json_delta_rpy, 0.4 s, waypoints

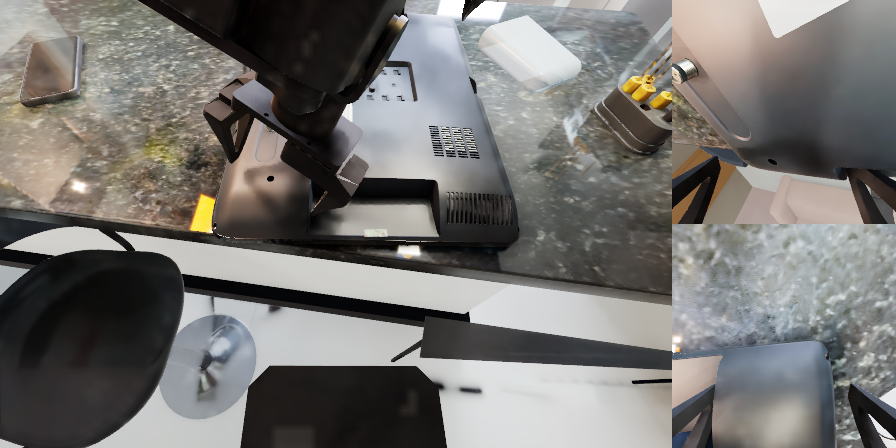R 792 -142 41, 31 -13 -94, -9 -99 11, 100. L 421 89 52, -7 41 -91, -44 -83 -34, 100. Base. Camera 218 24 308, 50 0 -87, 0 -100 0

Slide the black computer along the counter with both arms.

{"right": {"position": {"x": -0.4, "y": 4.4, "z": -0.7}, "rotation": {"roll": -0.3, "pitch": 0.2, "yaw": -0.6}, "grip": 0.99}, "left": {"position": {"x": -1.6, "y": -2.7, "z": 0.7}, "rotation": {"roll": 0.1, "pitch": 0.0, "yaw": 0.0}, "grip": 0.99}}
